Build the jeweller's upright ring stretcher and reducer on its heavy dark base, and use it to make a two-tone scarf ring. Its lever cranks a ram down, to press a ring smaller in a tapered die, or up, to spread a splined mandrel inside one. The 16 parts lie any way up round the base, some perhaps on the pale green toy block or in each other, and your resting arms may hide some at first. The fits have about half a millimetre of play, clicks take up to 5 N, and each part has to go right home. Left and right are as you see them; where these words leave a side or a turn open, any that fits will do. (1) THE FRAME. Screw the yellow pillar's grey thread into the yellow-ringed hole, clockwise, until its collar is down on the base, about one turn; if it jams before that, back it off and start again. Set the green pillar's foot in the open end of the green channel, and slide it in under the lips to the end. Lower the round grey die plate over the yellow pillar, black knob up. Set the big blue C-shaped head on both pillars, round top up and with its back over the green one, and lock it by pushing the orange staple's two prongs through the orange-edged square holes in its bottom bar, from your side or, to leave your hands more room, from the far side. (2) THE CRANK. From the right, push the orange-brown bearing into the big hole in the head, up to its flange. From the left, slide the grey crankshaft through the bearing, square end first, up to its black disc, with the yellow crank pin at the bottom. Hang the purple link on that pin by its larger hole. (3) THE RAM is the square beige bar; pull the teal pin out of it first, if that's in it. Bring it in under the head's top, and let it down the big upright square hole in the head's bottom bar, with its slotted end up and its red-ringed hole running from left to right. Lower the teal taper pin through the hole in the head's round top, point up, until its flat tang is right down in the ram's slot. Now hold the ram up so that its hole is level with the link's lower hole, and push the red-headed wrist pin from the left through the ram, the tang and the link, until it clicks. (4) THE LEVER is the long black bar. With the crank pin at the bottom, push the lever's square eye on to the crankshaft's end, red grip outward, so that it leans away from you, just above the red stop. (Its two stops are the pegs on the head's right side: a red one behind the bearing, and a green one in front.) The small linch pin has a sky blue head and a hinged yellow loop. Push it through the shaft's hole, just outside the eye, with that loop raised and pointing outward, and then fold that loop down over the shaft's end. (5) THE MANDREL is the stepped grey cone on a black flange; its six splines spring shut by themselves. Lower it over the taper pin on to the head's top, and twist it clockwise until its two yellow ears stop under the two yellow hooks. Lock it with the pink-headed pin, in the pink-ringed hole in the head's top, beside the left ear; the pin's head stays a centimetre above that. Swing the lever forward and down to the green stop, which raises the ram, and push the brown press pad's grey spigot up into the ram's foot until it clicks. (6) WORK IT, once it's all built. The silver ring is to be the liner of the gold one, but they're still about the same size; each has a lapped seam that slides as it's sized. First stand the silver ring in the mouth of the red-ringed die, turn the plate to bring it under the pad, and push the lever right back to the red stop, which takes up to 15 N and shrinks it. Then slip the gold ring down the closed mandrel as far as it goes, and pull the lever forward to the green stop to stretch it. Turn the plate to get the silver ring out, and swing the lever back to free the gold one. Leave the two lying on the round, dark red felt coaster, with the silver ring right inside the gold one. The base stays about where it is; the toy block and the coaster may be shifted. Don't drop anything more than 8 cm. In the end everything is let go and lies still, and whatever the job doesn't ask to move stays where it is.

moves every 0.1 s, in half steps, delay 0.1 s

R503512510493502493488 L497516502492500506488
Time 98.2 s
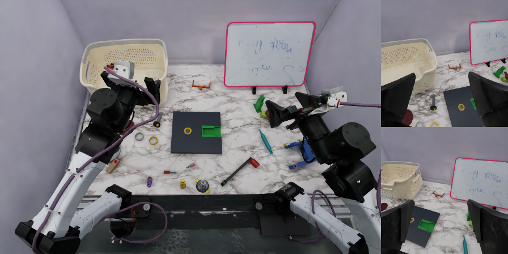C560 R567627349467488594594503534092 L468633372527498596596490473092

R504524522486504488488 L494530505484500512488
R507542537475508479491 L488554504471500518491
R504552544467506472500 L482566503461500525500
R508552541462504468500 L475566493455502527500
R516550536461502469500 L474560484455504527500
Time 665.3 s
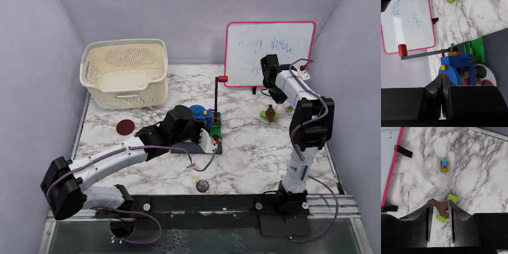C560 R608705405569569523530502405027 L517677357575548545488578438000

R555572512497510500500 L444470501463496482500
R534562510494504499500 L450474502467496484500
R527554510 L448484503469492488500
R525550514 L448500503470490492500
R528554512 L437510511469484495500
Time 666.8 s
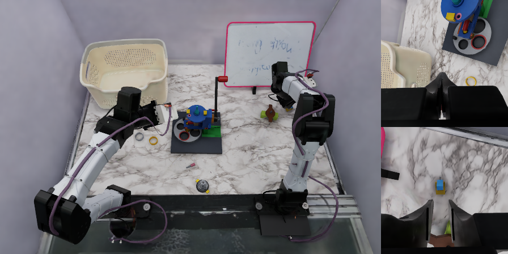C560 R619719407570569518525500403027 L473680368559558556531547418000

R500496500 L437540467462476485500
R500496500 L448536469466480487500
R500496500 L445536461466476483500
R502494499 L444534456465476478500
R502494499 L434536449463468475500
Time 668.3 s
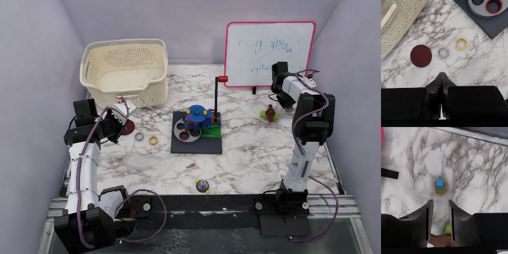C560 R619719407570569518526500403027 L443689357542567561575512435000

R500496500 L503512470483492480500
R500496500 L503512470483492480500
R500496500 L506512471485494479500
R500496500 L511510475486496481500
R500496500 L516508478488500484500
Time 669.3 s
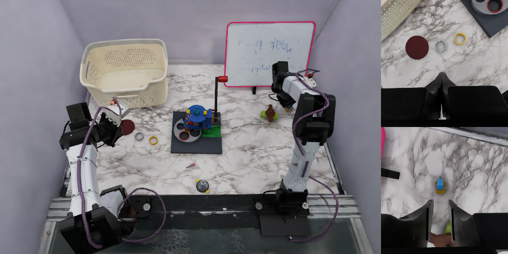C560 R619718407570569519526500403027 L441690353542567561580504440000

L511504492494502492500
L506502495497502495500
hold
hold
hold
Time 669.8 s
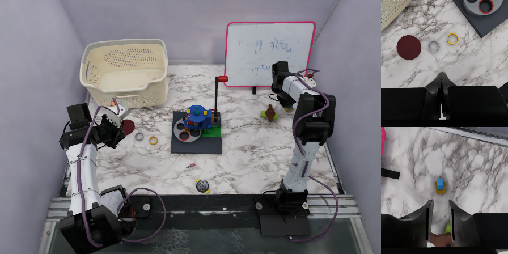C560 R619718407570569519526500403027 L443690352546567558580498439000

L497498502
L497498502
L497498502
L497498502
L498498504
L498498504
hold
L497498502
L497498502
R511512505
R520522508
R521524509
R524528513502500499500
R519532513
R514536512
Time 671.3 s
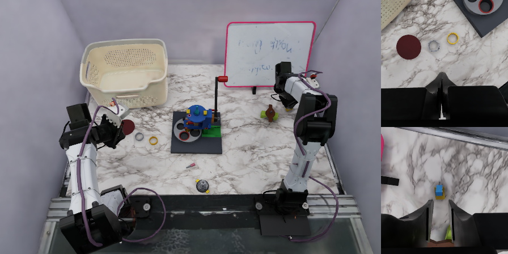C560 R623719407570568519523503403027 L442690352546567558580498439000

R514538512
R513538511
R511542509494498499500
R512544506493498500500
R512544506494498502500
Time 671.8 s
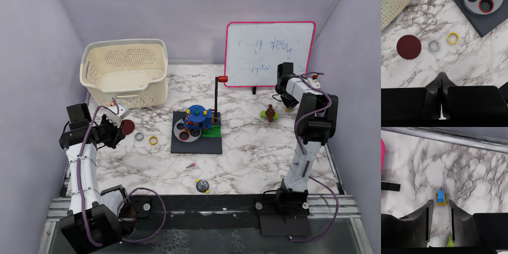C560 R625720409571568519523504403027 L442690352546567558579499439000

R509538506494496502500
R506534505496496501500
R501530504494496502500
R498530504494496502500
R498528504494496502500
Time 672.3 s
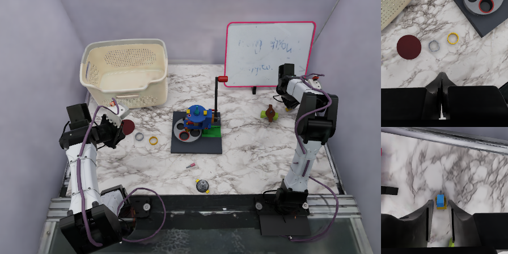C560 R626722409571568519523504403027 L442690352546567558579499439000

R498528504494496502500
R498526504494496502500
R500516503
R501504504
R502494506
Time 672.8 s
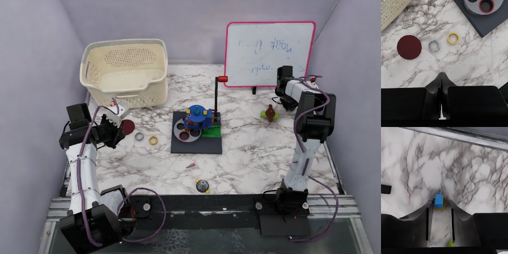C560 R626726409570569518525500403027 L442690352546567558579499439000

R502492506
R502494503
R502492503
R501494504
R501494504
R501494504
R501494504
R501494504
R500494503502500499473
R498496501502500499473
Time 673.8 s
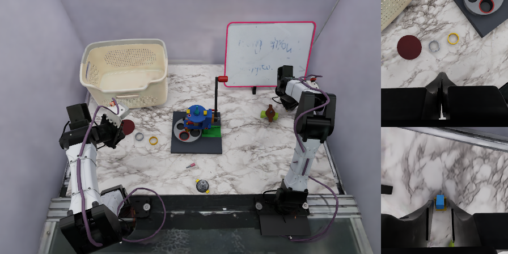C560 R626726409570569519525501403017 L442690352546567558579499439000

R500498500502500499483
R500498500502500499489
R500498500502500499489
R499498498500500500489
hold
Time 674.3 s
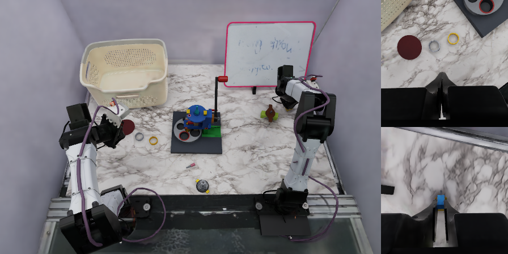C560 R626726410570569519525502403012 L442690352546567558579499439000

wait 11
R499478498
R499456498
R497456500
R500456507
R501466512506500498490
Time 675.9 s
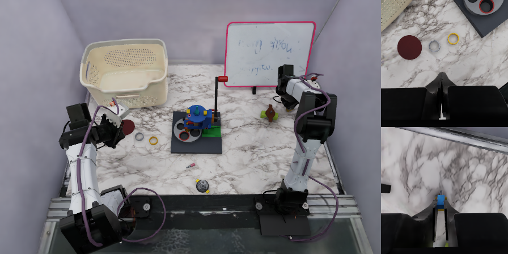C560 R626723408570570517525499403012 L442690352546567559579499439000

R501478512
R501482512
R504482512
R503484510
R501488509
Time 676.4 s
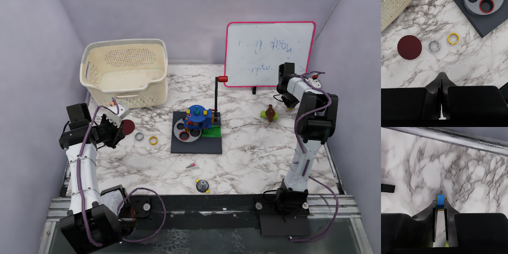C560 R626721409570569518525500403012 L442690352545567559580499439000

R501492504
R502494503
R501494502
R501496502
hold
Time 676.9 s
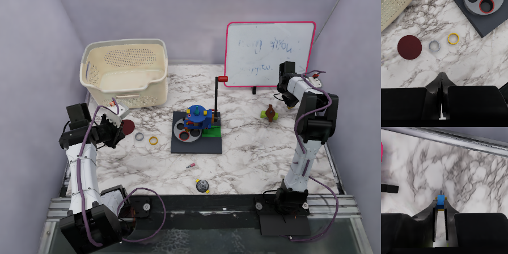C560 R626720409570569518525501403012 L442690352545567559580499439000

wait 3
R484492502497492500490
R467482502494484499490
R441468503489470498490
R420458501483458497490
R436470499483464497490
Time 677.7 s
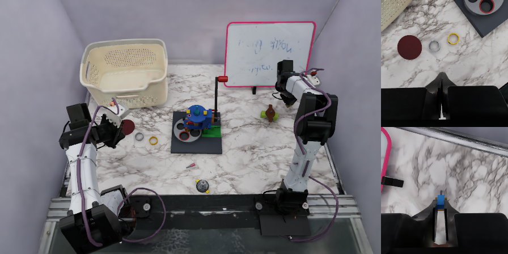C560 R620716410569568524533499406012 L442690352545567559580499439000

R435472492480460497490
R435476488478458496490
R422472484475452496490
R410468481474446494490
R408470478472444495490
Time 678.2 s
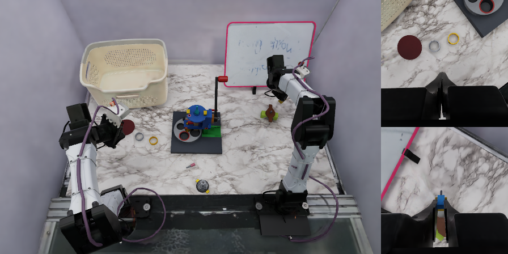C560 R607706410566567535554490417012 L442690352545567559580499439000

R411474473472444495490
R416480469469444495490
R417482466471442494490
R417484463470442492490
R418484461471442491490
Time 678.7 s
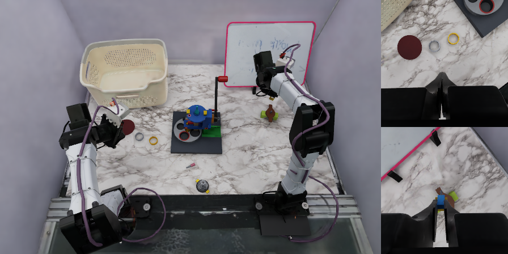C560 R592696407557567548576479439012 L442690352545567559580499439000

R421488458470442489490
R424492456470442489490
R436500459473450490490
R449508463474456491490
R457516467477462492490
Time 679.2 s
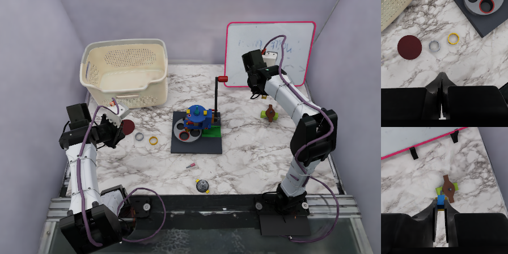C560 R580687402547567558588469465012 L442690352545567559580499439000

R459520468477464492490
R459522468477466492490
R458522466478466494490
R459522468480466492490
R459522468481466494490
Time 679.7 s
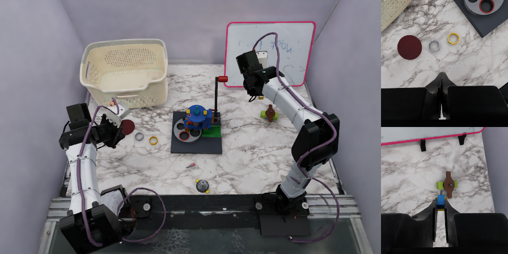C560 R574684398541567562591462481012 L442690352545567559580499439000

R461522469481466494490
R461524469481466494490
R461526469481466491490
R461528469481466491490
R461530469481466491490
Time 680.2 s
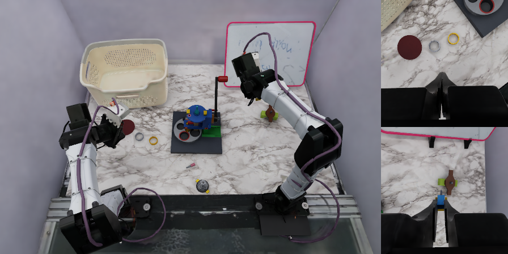C560 R568681394534567566590457497012 L442690352545567559580499439000

R461532469481466491490
R462532471481466491490
R462532471484466492490
R453532465482458488490
R445532458482452486490
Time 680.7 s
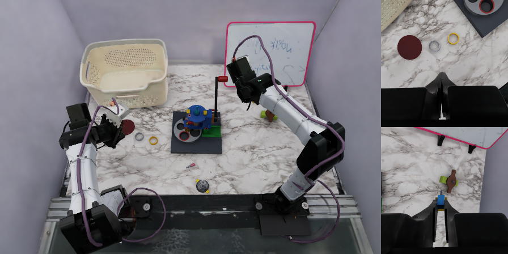C560 R563680390528568568587452513012 L442690352545567559580499439000

R437530457484446484490
R434532456486442483490
R438532458488442484490
R438532458488442484490
R438532461490440483490
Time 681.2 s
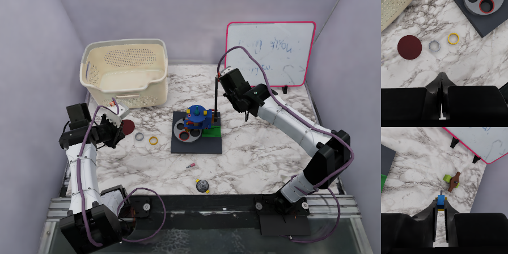C560 R555680381515569571573444539012 L442690352545567559580499439000

R436532459490440483490
R438534458492440481490
R440534457493440480490
R440534457494440482490
R442534458494440482490
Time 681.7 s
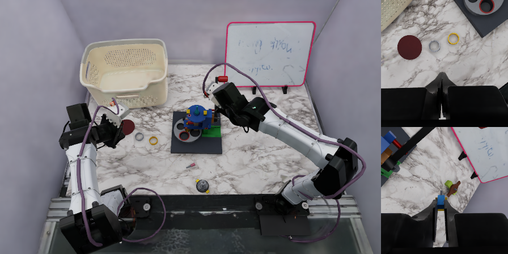C560 R546680373500568573549436559012 L442690352545567559580499439000

R453532472493456487490
R456532473495458486490
R458534476495462489490
R457538472495460489490
R464536477494468492490
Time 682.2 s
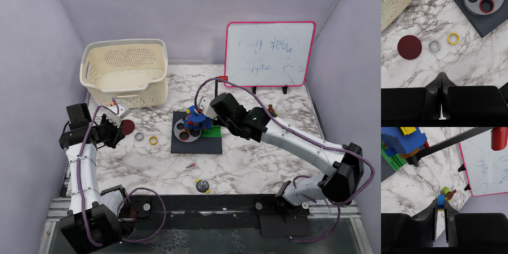C560 R541680367489568573530432567012 L442690352545567559580499439000

R466534480495472494490
R467536482495474494490
R466538480493472493490
R466538480493472493490
R466536480494472495490
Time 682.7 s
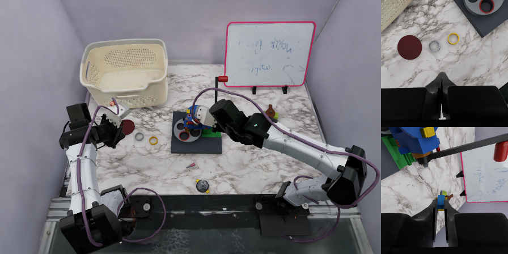C560 R539680365484567572519430569012 L442690352545567559580499439000

R468538479494474495490
R471538484494478495490
R475534489493484497490
R477536492492488499490
R480536492492488499490
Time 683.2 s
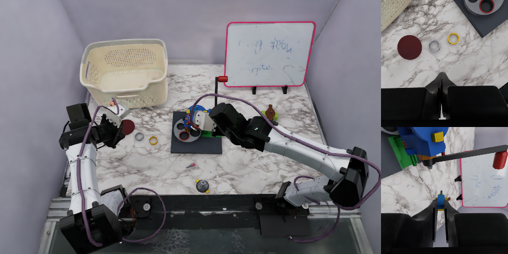C560 R538680363481567572513429569012 L442690352545567559580499439000

R480536492492488499490
R480536492492488499490
R483532493493492500490
R485522496494494502490
R489514498
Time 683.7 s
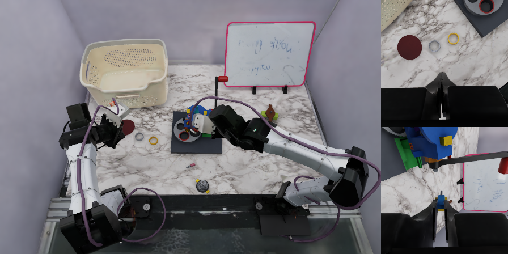C560 R536683362478569569510431572012 L442690352545567559580499439000

R493510500
R498508501
R503506500
R503502500
hold
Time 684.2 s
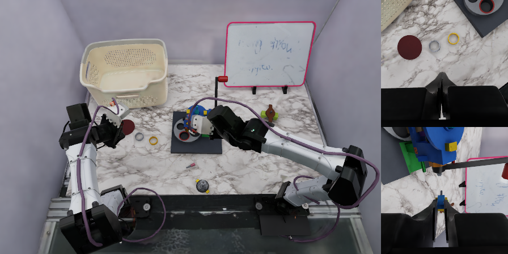C560 R535685362477570568509432573012 L442690352545567559580499439000

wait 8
R496510508502496496490
R489520513504490495490
R486528515504488495490
R484528516504488495490
R485518513502490499490
R485512513501492502490
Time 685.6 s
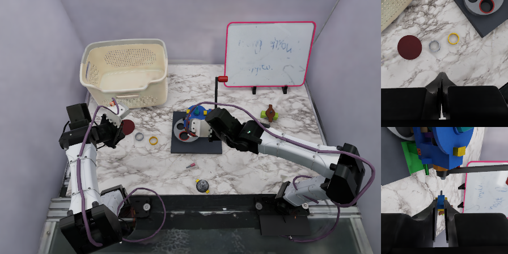C560 R533689363477570568502431572012 L442690352545567559580499439000

R489510515502494503490
R493512515
R493514515
R492516516
R493514515
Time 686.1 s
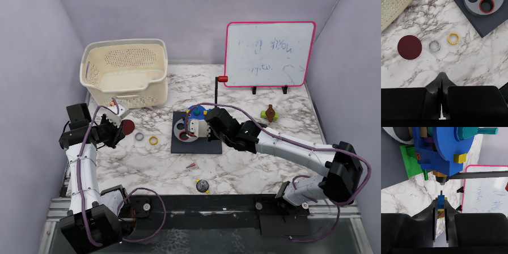C560 R532690365475569568501430572012 L442690352545567559580499439000

R495510511
R496506505
R496502505
R495504503
R497504502
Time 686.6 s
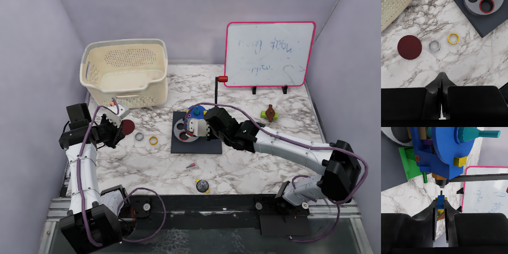C560 R531691366475569568501430571012 L442690352545567559580499439000

R498504501
R500504503
hold
hold
hold
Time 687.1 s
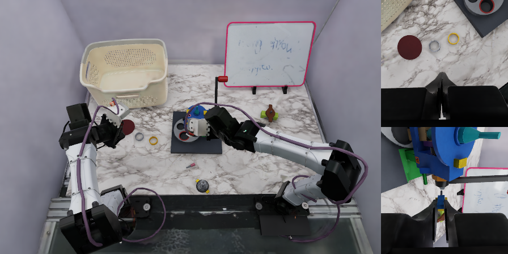C560 R531692367474569568501430572012 L442690352545567559580499439000

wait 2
R502502503
R502504506498500501490
R501506509
R501508509
R499508508
R497508507
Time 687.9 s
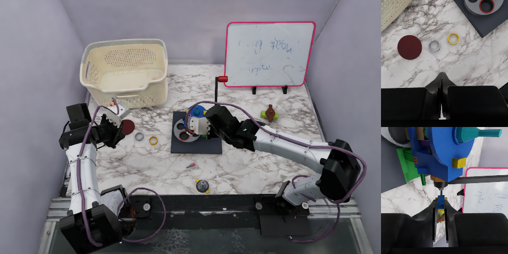C560 R532693368474569567502431572012 L442690352545567559580499439000

R495506506
R494504505
R495502503
hold
hold
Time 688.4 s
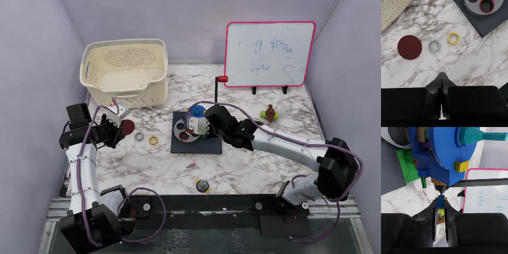C560 R531694369474569567502431572012 L442690352545567559580499439000

hold
R500500503
R499502506
R499504506
R499508506
R499508506
R502510506
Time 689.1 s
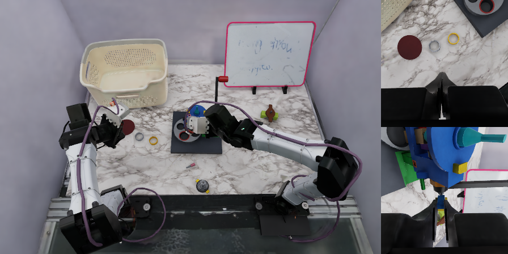C560 R531694370474569567502431572012 L442690352545567559580499439000

R502508506
R501506504
R501506502
R501506502
R500506500
R500506500
R500506500
R502506499
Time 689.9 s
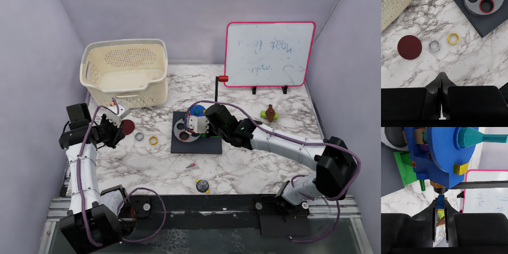C560 R531695371474569568502430572012 L442690352545567559580499439000

R502504499
hold
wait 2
R500498497500504503490
R499500498499508506490
R497500500500510507490
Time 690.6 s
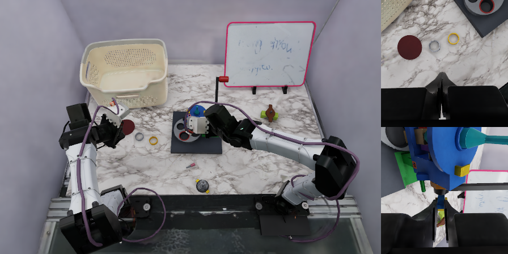C560 R531696371474569567502431572012 L442690352545567559580499439000

R496502501499512508490
R497502502499510506490
R498502504500508503490
R498500504500502497490
R501500504498500494490
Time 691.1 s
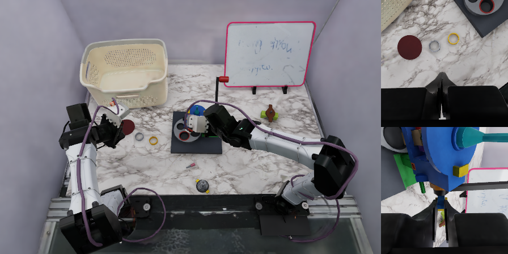C560 R530696371475569568506431572012 L442690352545567559580499439000

R501500504499496491490
R502500503500492486490
R500500500498490484490
R500502500498490484490
R497502500498492487490
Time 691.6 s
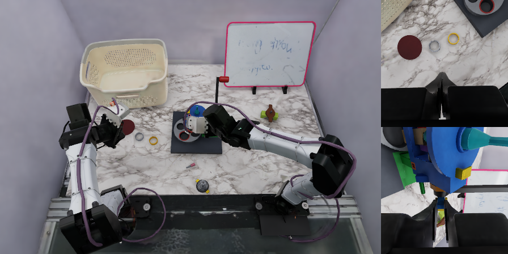C560 R530697372476569568500430571012 L442690352545567559580499439000

R496500498496494488490
R493500497497498492490
R494500499497502495490
R497500500497506500490
R498500501497510502490
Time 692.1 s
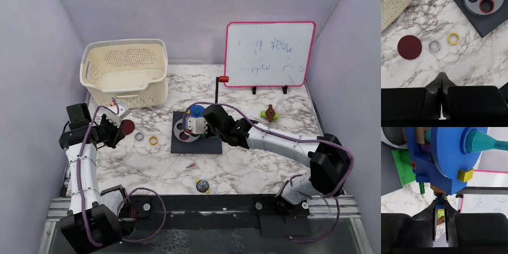C560 R530697372477570568497430571012 L442690352545567559580499439000

R500502503498510504490
R501504504497508502490
R500504503497506502490
R498504501
R496504501
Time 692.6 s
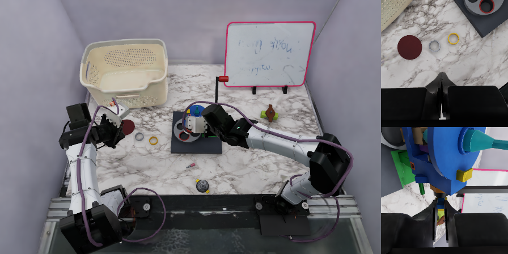C560 R531697372477570568500430571012 L442690352545567559580499439000

R496504501
R496504501
hold
hold
hold
hold
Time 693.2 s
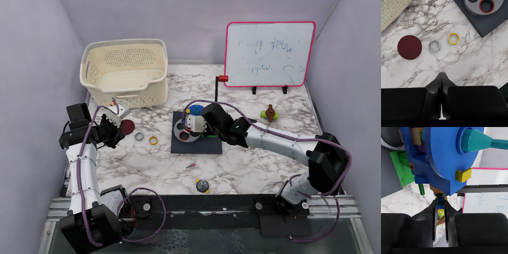C560 R530697373479570568502430572012 L442690352545567559580499439000

hold
hold
R499502498499500498519
R499502498499500498519
R500504500499500498517
R500492503
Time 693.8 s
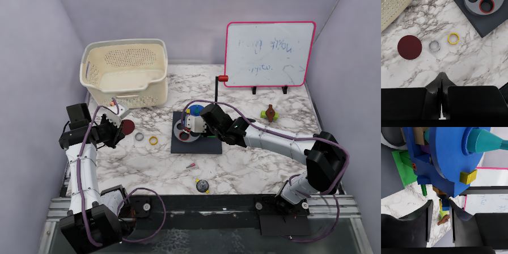C560 R531699372480571567502432573029 L442690352545567559580499439000

R498490501
R498490501
R498490501
R498492501
R498492501
R498492501
R500492503
R500492503
R500492503
R498492501
R498494501
R498494501
R498494501
R498494501
R498494501
R498494501
R498496501
R498496501
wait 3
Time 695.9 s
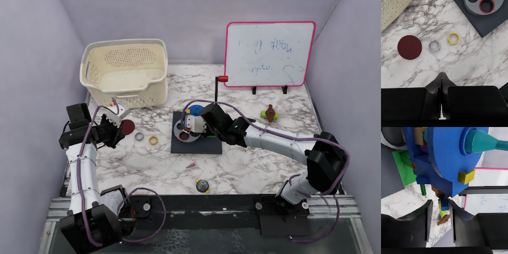C560 R530698372479571567502431573029 L442690352545567559580499439000

hold
hold
R505488487
R507474473
R514464461
R517460451
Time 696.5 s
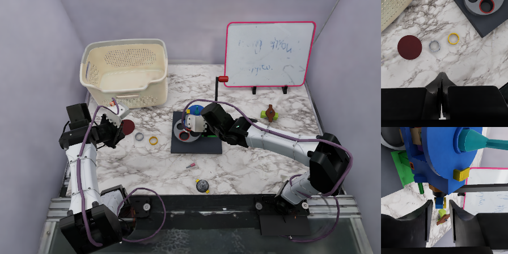C560 R530694371477569568502430572029 L442690352545567559580499439000

R518478463497502495500
R520498476496506491500
R521514488495508489500
R517520490495506489500
R514518492496506491500
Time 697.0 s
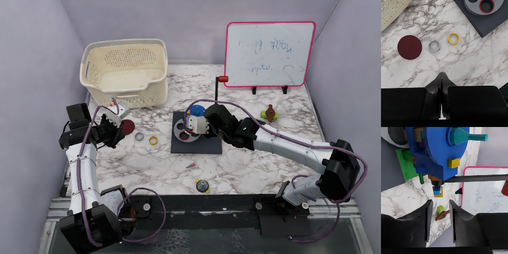C560 R531689367476569568502430572029 L442690352545567559580499439000

R513516493497506492500
R508514494497506492500
R506512495498504494500
R503512498
R503506500
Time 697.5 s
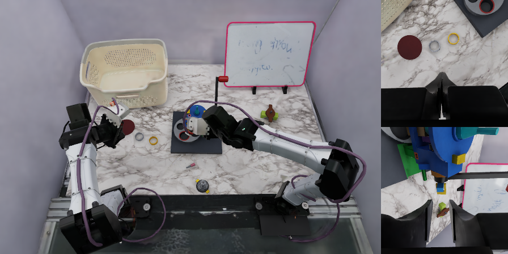C560 R532691366480571568501431572029 L442690352545567559580499439000

hold
hold
hold
R501492504496502508470
R501482509492506516470
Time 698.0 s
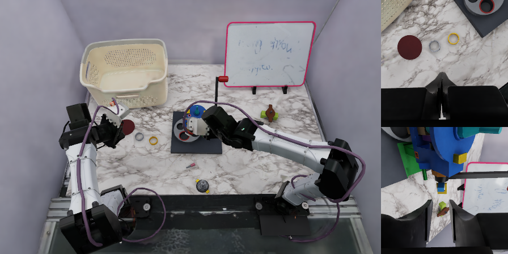C560 R532691366480571568502431572019 L442690352545567559580499439000

R501466512485512528481
R499450513479514540500
R497456510477516546500
R496468501473514549500
R497484495472512550500
